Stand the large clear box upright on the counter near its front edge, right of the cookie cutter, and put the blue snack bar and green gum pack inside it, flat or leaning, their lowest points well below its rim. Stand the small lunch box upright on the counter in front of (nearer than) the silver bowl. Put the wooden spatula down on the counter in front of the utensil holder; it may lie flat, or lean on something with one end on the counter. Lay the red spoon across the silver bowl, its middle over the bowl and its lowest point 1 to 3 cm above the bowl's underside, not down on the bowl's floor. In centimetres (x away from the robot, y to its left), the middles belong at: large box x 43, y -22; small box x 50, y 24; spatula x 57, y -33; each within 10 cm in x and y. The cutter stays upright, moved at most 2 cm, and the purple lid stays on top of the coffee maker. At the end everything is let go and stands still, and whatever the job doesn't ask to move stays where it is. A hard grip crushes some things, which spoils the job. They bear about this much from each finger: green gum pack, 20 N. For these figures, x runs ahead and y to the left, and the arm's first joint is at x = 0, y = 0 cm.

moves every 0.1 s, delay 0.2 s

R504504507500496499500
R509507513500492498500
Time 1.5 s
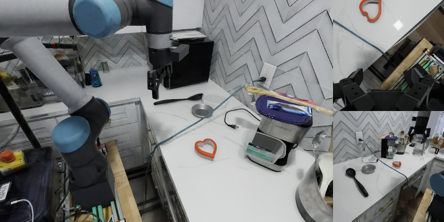C535 R496574380499600501459500409085

R520517531500481496500
R528525543499473495500
R533532554499466494500
R534533554499466494500
R534533555499466494500
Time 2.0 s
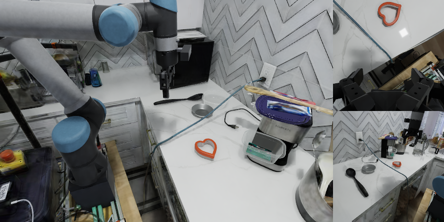C535 R505580391505600501484501401085

R534534556499466494500
R534534557499465494500
R536534558499464494500
R536533557499464494500
R536532557499465494500
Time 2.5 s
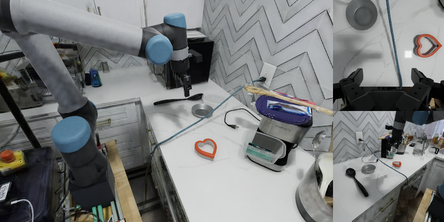C535 R521594417515599505537499407085

R536532557500465493500
R537533558499464493500
R536533557499464493500
R535532557499465493500
R534532556500466493500
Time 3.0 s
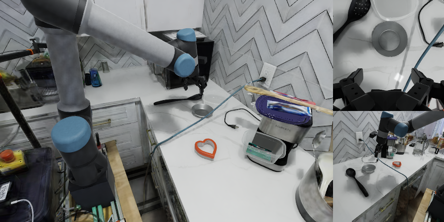C535 R539608443521597514581491442085

R534532555499466494500
R531533549499468494500
R528534545499469494500
R519527531500478496500
R511519520500486498500
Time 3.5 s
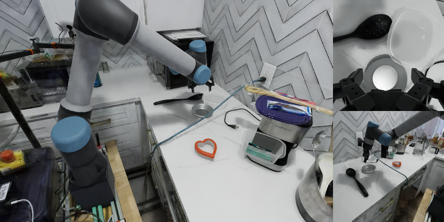C535 R553621465521595523597482486085

R503510507500495500500
R501505503
R499502501
R499502500
R498502500
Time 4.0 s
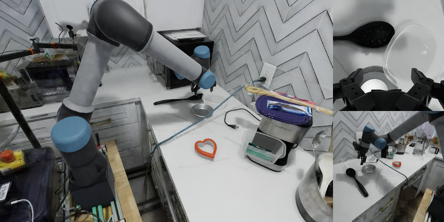C535 R559629474519594528597478507085

R499502500
R499502500
R499502500
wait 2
R499505501500501500491
R500508502500502500491
R501518505499506500467
R502524508499508500475
R504528510500508499465
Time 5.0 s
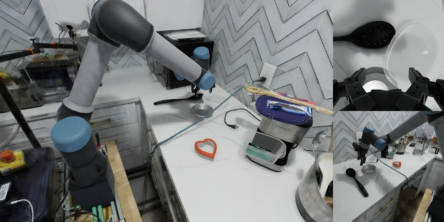C535 R559630475520594527597478506077

R505526509500506499479
R505522507500503499489
R505518506
R504510504
R504506503
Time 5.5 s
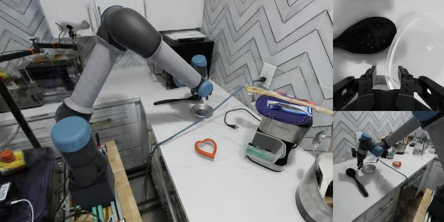C535 R560642478522594524597478497040

R502501502
R502500501
R502498501500501500460
R502499501500501500460
R502499501500500500461
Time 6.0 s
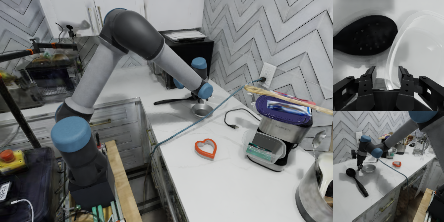C535 R560645479522594524597478497040

R501499500501500500475
R501499500501500500487
R500500500500500500489
R500499500500500500490
R500500499500500500490
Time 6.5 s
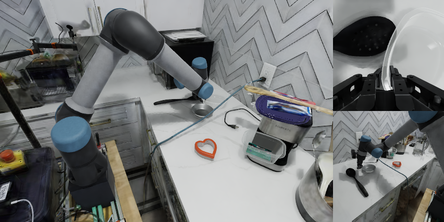C535 R561645479522594525597478497011

R500499500500500500490
R500499500
R500500500
hold
hold
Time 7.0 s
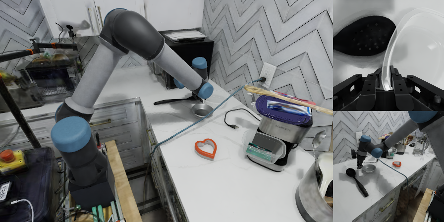C535 R561645479522594524597478497011

R499493500
R497486499
R491470496
R485460492
R475455480500498500490
R468457471500497500490
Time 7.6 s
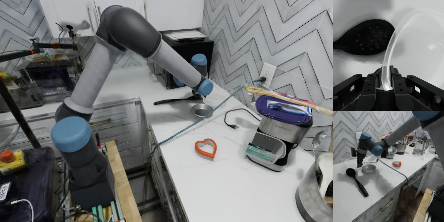C535 R559638478522594525597478497010

R460461459500495500490
R457463454500495500490
R455466447500494500490
R456467445500495500490
R460472443500495500490
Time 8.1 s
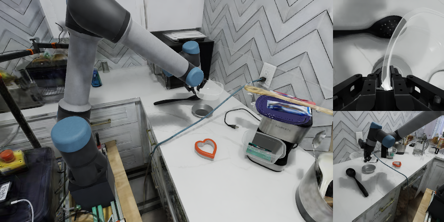C535 R543620463521594526597478503010

R464478442500495500490
R470485439500494500490
R474489436500495500490
R480496433500495501490
R484500431500495501490
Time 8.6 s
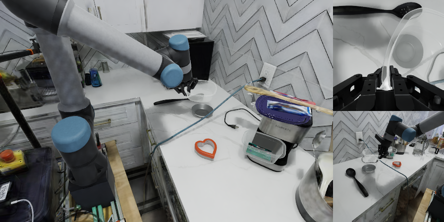C535 R528609439519594528597477510010

R488507427500494500490
R490510424500494500490
R493513423500495500490
R494513424500495500490
R494513425500495500490
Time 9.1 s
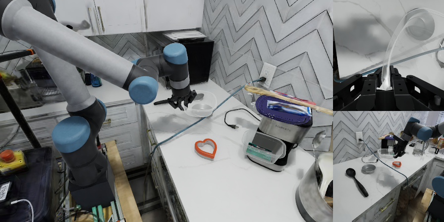C535 R520610403516594529595477520010

R493514425500494501490
R494514424500495501490
R494515422500495500490
R494515424500495500490
R494516427500494500490
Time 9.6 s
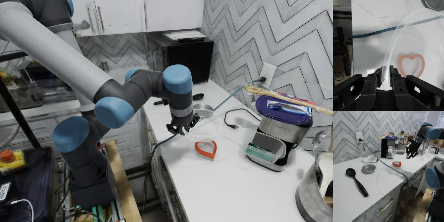C535 R518615372514594530594478527010

R495520433500495501490
R497524436500495500490
R499529444500496501490
R500532448500496500490
R501526463500497500490
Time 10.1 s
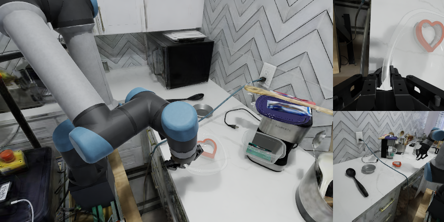C535 R516624337511594531591478535010

R501518474
R501507489
R501503494
hold
hold
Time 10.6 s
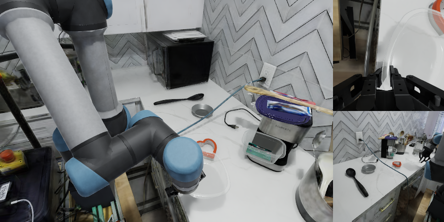C535 R516633324510594532590478538010

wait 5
R500505500
R500510500500501501490
R500520500500503503490
R500526501499504504490
R500526502500503503490
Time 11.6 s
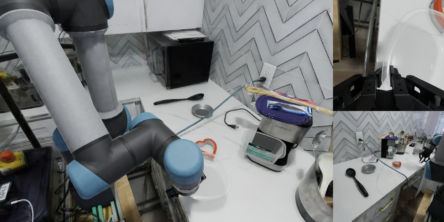C535 R516635323510594531590478538010

R499521503
R499513503
R498509503
R498504502500500500526
R498503503500500500526
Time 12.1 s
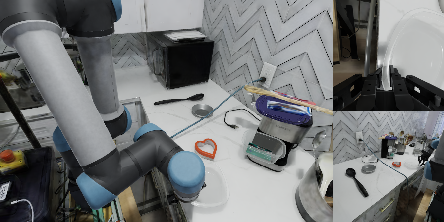C535 R517644323508595530592481535010

R499502503500500500526
R499501503500500501517
R498501503501500501505
R498501503
hold
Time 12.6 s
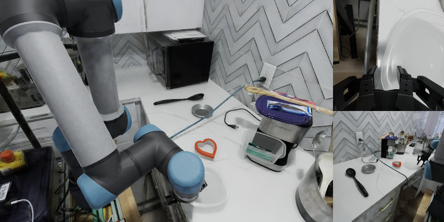C535 R517645323508595530592481535036

hold
hold
R499494499
R498488497
R501474495498500499500
R504464495497501498500
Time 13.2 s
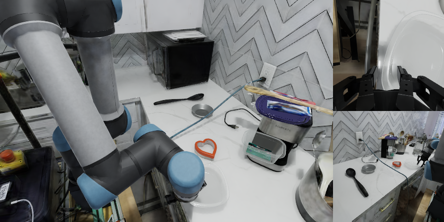C535 R516645324508595531592481535037

R518462507492501494500
R530468519488502491500
R544476535483502487500
R549479541481503485500
R552482546480503484500
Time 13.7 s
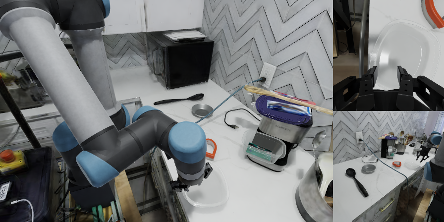C535 R523631327516597520591478535037

R553483546480503485500
R552484547480503486500
R553483547480503485500
R553482546480503485500
R554482546480502485500
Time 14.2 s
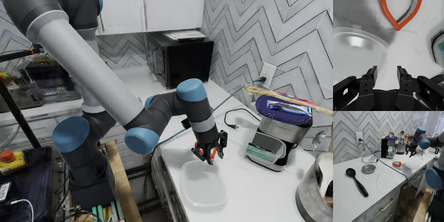C535 R547623348538592488586469540037

R551488539481502486500
R548494533482502486500
R536501518487502490500
R525503510492501493500
R511502502497501497500
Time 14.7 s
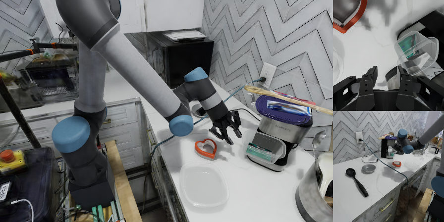C535 R569618365556573461580464547037

R506500502
R502498500
R502499500
R502498500
R502498500
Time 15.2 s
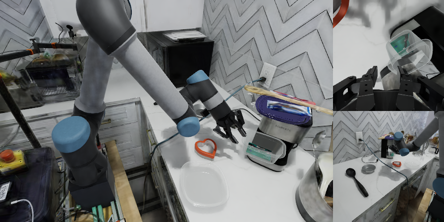C535 R573619367558569457579463548037

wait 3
R504503498
R508506496
R515513491500501500500
R519517488500502500500
R519519487
R516518488
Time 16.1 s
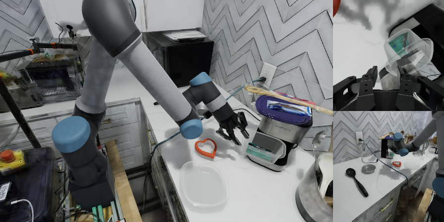C535 R577621365558569457580463548037

R510513491
R506509494
R502503498
R501502499
R501501499500501500464
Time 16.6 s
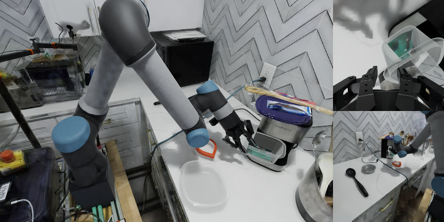C535 R583627361558569456580463547037

R501501499500501500464
R500501499500500500464
R500501500500500501479
R500501500500500501486
R500501500500500500486
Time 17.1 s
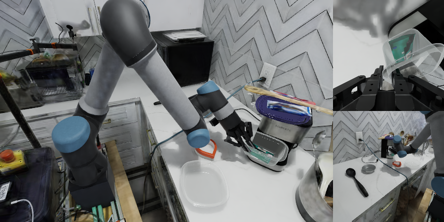C535 R583627361558569456580463547015

R499501500500500500486
hold
hold
hold
R499498499
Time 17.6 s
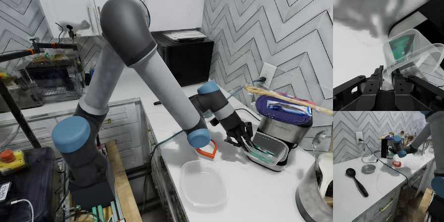C535 R583627361557569456581463546015

R498496498
R491493491
R486490484
R475489475
R469490470500501500490
R457490474503509501490
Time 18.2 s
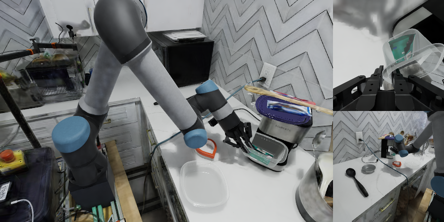C535 R580625357557569456581463546015

R450487480506517503490
R440484493510529505490
R434482500512535507490
R431481507513539507490
R431481509513539508490
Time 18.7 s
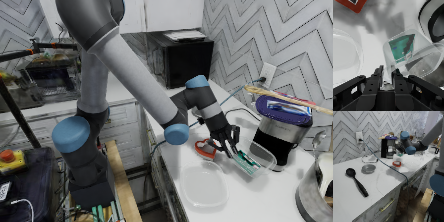C535 R558621348541576450591465522015

R433482510512538507490
R435482511512537507490
R451486508509528505490
R467488506507520503490
R487494502503509501490
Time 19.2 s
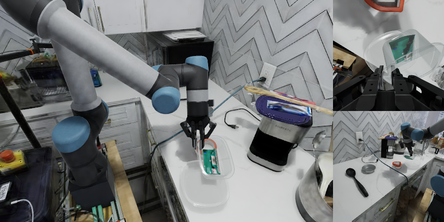C535 R527613353499589454589480460015

R496496501501504499490
R502498499
R502498499
hold
hold
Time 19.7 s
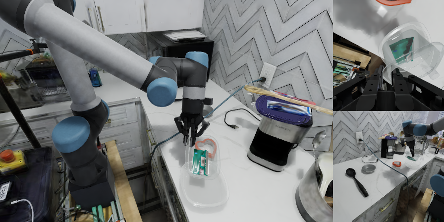C535 R521612354492590458584483448014

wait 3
R500500498504499500490
R500500496507498500490
R501502490517496500490
R501503485523494500490
R501504481529493500490
R501504482530493500490
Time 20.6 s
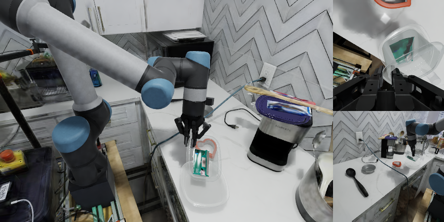C535 R521611351494595470585489449014

R500505482531494500490
R501505483531496500490
R501507483529498501490
R502507484529499502490
R502507484528499502490
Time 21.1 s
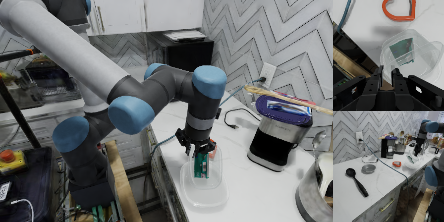C535 R522613343495598517590512457014

R502506484527500502490
R502505485525500502490
R501504485524500502490
R501503486523500502490
R501503486522500502490
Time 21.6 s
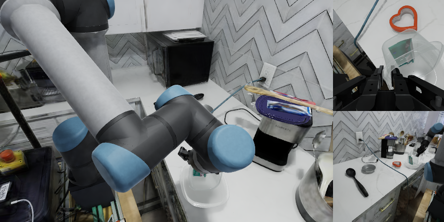C535 R522616336492582556589531467014

R502503488520500501490
R502503489518500501490
R502503491517500501490
R501503491518500502490
R501502494518500501490
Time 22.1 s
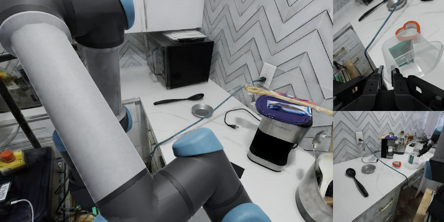C535 R523617331491560579588542479014

R501501496517500501490
R500498502516500501490
R500497506515500502490
R500497508511501501490
R501498506508501501490
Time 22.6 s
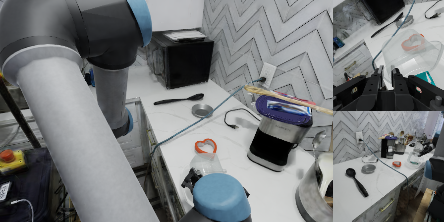C535 R523617329489537592588547491014

R500499503504500500490
hold
hold
hold
hold
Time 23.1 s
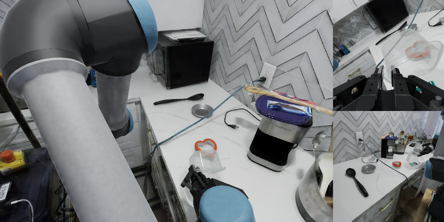C535 R523616331489529595587549495014

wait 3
R500495502498500500490
R500490504495500500490
R499478508490500499490
R499471512486500499490
R496468520482499497490
R495471526480499496490
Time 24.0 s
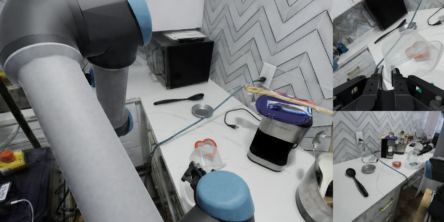C535 R523612333490536593587548491014

R489483542477495492490
R486493553475493488490
R481504567472489484490
R480507572471488483490
R480510575471488483490
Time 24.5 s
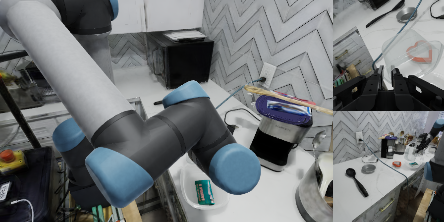C535 R519603349491566574593532483014

R480510573471488483490
R480509573471488482490
R480509574471488482490
R480511575471488482490
R480513574471488482490
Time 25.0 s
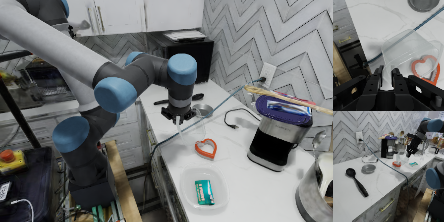C535 R511607383503594535600499496014

R480517572471488482490
R481520569472488482490
R481524567471488482490
R482526567471488482490
R485530560473489483490
